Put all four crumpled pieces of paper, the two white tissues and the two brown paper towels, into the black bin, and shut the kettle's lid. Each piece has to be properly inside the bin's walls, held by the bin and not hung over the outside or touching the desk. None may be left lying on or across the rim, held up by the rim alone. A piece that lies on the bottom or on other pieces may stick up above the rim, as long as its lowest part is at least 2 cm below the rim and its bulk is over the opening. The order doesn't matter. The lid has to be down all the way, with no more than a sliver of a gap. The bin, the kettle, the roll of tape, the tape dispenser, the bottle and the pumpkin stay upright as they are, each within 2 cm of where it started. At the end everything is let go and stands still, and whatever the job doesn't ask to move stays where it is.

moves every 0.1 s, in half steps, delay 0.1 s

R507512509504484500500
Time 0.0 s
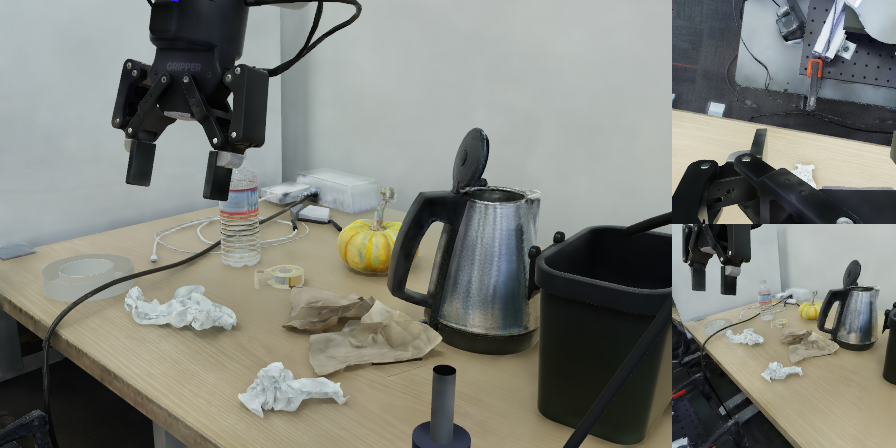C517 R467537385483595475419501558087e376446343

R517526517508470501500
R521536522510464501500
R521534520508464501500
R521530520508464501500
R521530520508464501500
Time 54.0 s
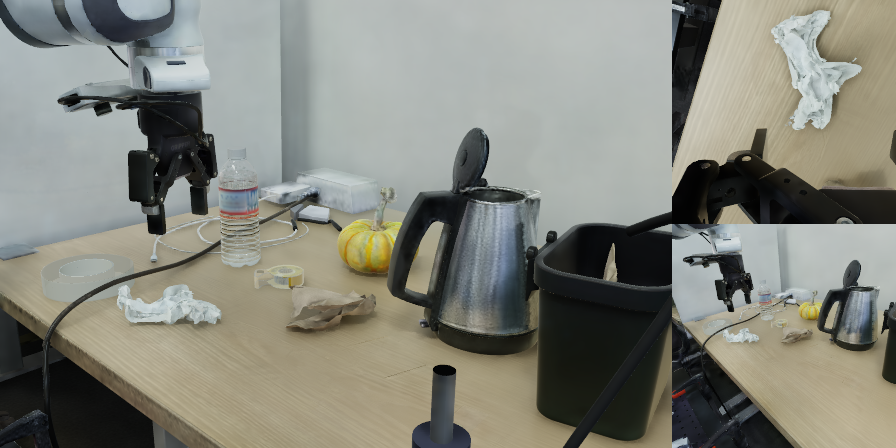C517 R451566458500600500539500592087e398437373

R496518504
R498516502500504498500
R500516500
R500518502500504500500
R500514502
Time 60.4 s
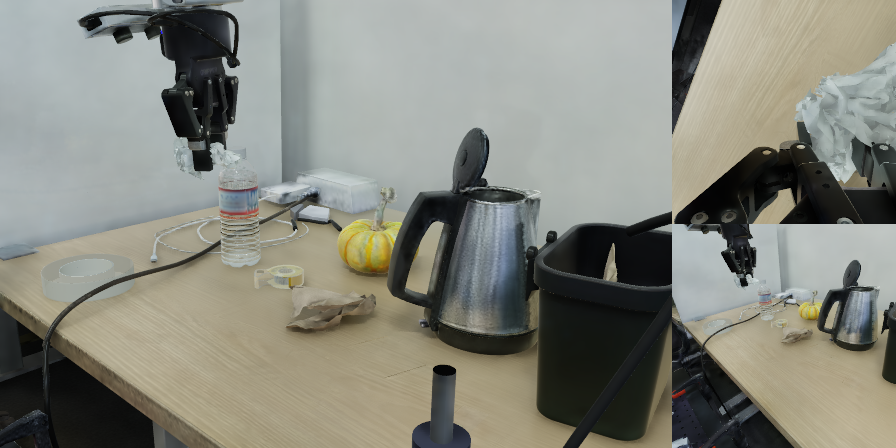C517 R465542451506600502529497596033e388438362

R536482477502486494490
R538488475502486494490
R546496471501480492490
R567494461503478490490
R542496473500486494490
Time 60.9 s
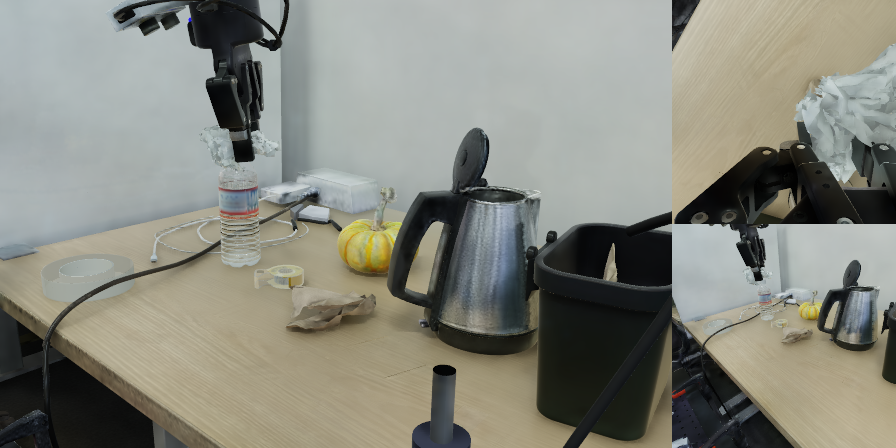C517 R477539444512599505512494599033e388439360

R538500479502486494490
R550502478503480492490
R571502465503478492490
R546502475500486494490e520498495
R541500485500486494490e520498495
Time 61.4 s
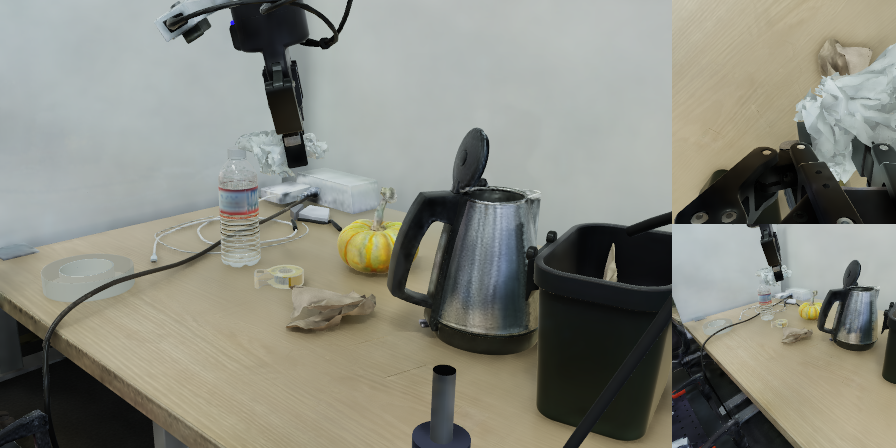C517 R491538437517598509496492600033e390438360

R549498482503480492490
R570500469503478492490
R547502481502486494490
R543500487502486494490
R551498486503480492490
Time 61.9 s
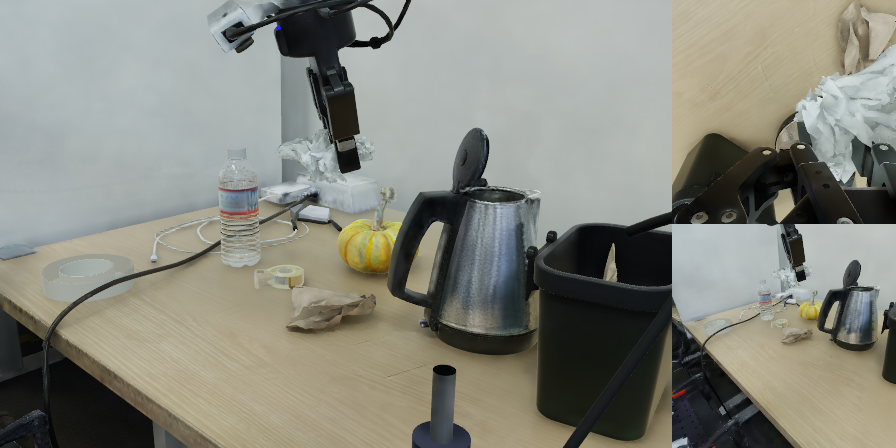C517 R504538432521597513481491598033e396437360

R572500473503478492490
R547502485502486496490
R543500493502486494490
R551496488503480492490
R572500477505478492490
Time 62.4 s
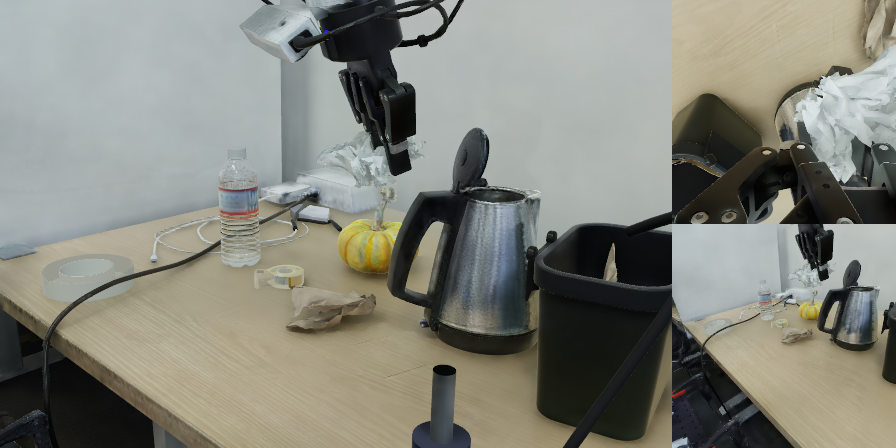C517 R517538427525595518464492593033e403437362

R547502487502484496490
R545498493502484494490
R551496490503480492490
R574500477505478492490
R549502489502486496490
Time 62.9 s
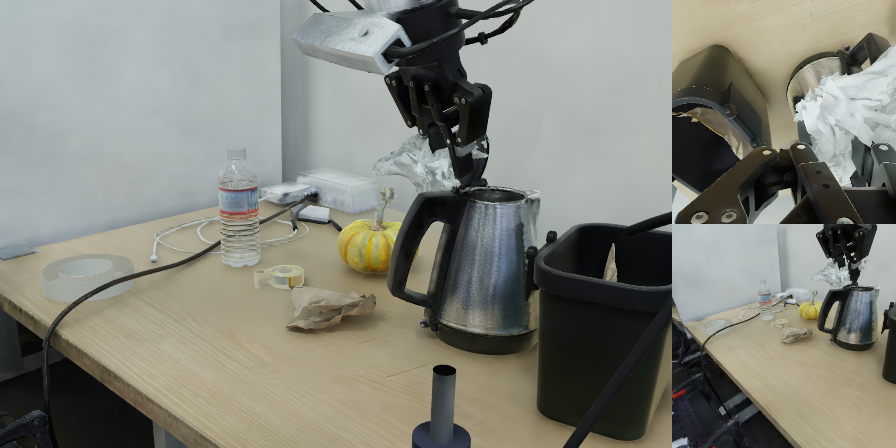C517 R532538422528593524449493585033e411437365

R544498497504486494490
R553496492505480492490
R574500477505478490490
R551502490502486496490
R544500499502484496490
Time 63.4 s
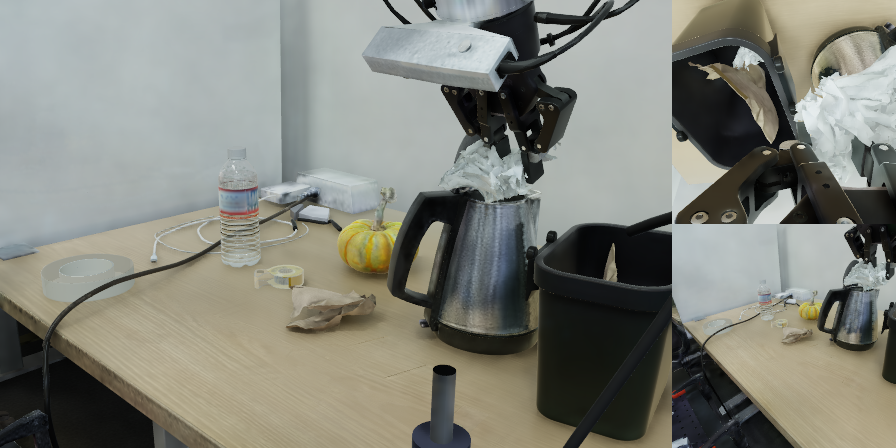C517 R547538418529591530436495576033e420438373

R553496490503478492490
R570498481505478492490
R549502491504486496490
R536498499502488496490
R532496494502488494490
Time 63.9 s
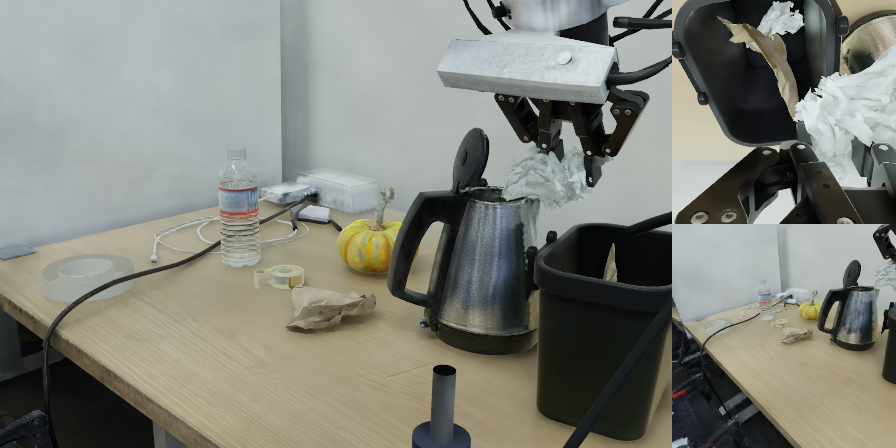C517 R560538416529589536425498566033e429442383

R535498492504490496490
R528502496502492498490
R522500500502492498490
R516498499502494498490
R514498495502494498490
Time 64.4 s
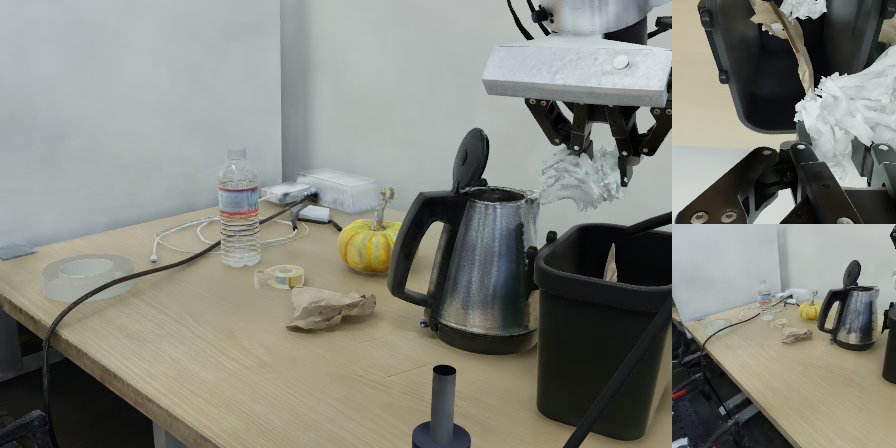C517 R567538415528588539420500559033e435445386

R514498499502494498490
R516498501
R516500497502496498490
R508500499
hold
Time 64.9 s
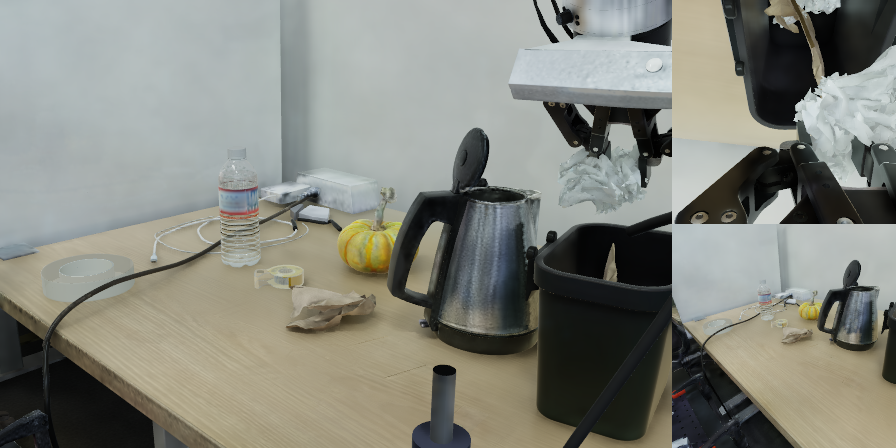C517 R570538414528587541417501556032e438446388

hold
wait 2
R498510502498484500490
R498520504494470502490
R500528500492466503490
R502528500492466503490
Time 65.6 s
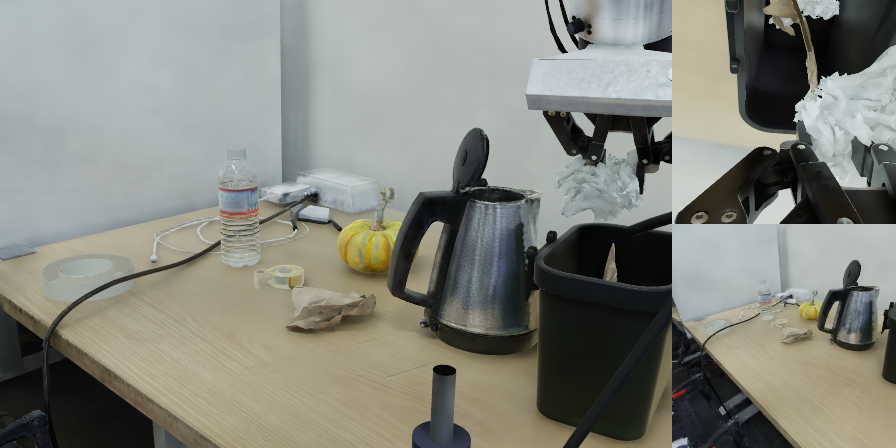C517 R570541414522588542410502544032e441448388

R498526502492466503490
R500524500492466503490
R500526502492466503490
R500528502492464503490
R500536500492468501490
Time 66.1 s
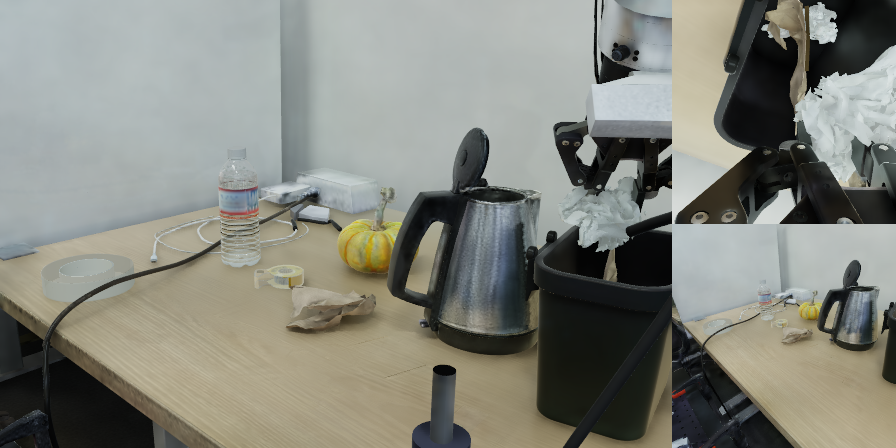C517 R569548415506591540401501513032e449454391

R502542500494474502490
R500544500496486502490
R502536498
R502526498
R502522500
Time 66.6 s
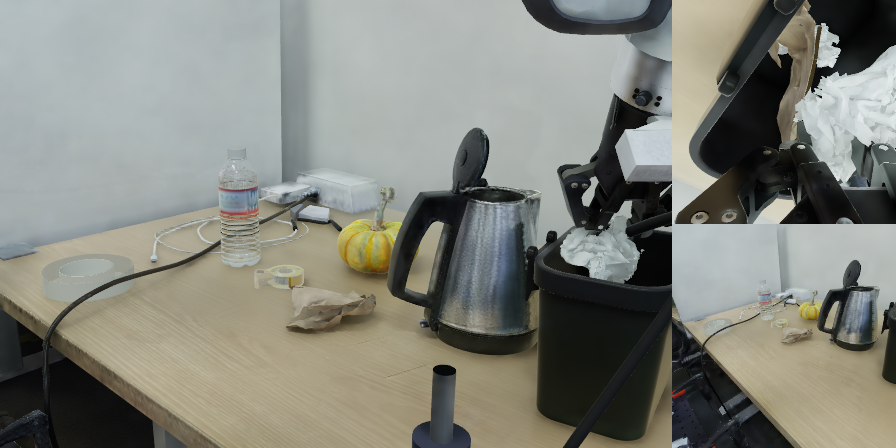C517 R569558415499593537400500497032e455459393

R500522500
R502518500
R502514500
R502514500
R500516500
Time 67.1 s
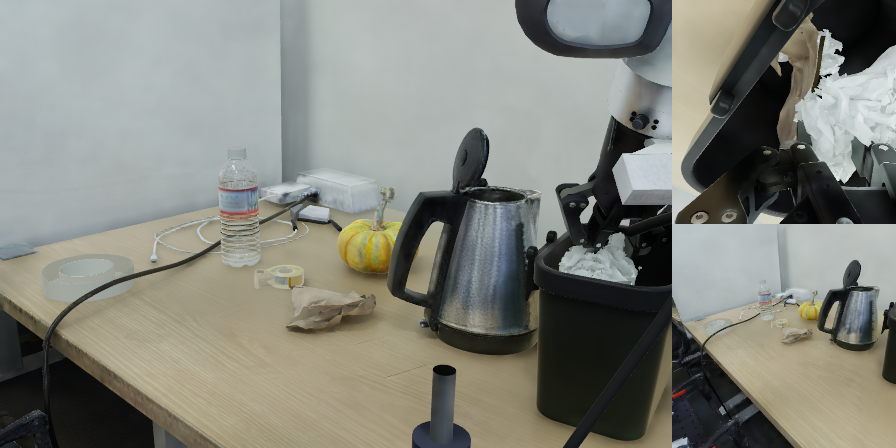C517 R569562415499593537400500497032e456460393

R500514500
R502506500
hold
hold
hold
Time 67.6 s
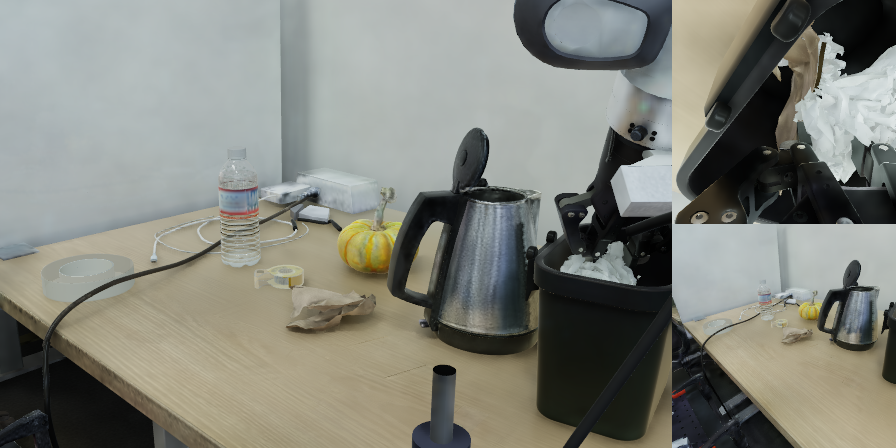C517 R569564415499593537400500498032e456461394

R500498500500502500516
R502496500500502500516
R500496500500500500516
R500498500500500500510
hold
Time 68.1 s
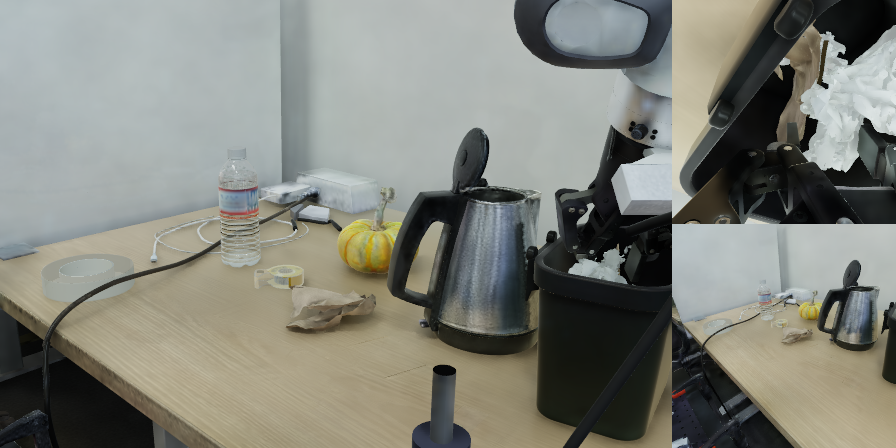C517 R569564415500593537400500498048e457461394

hold
hold
hold
hold
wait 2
R498452500
